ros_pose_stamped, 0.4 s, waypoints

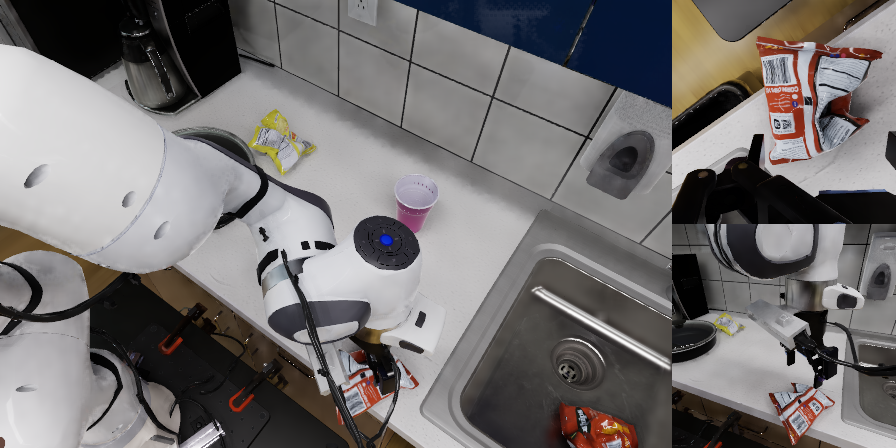R 291 -268 130, 0 0 -100, 57 82 0, 87. Camera 38 -383 887, 47 33 -82, 58 -82 0
pose: {position: {x: 0.2914, y: -0.2681, z: 0.1303}, orientation: {x: 0.298, y: 0.955, z: 0.001, w: 0.002}}
gripper: {position: 0.0874}

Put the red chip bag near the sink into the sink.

pose: {position: {x: 0.2904, y: -0.2636, z: 0.0342}, orientation: {x: 0.305, y: 0.952, z: 0.000, w: 0.003}}
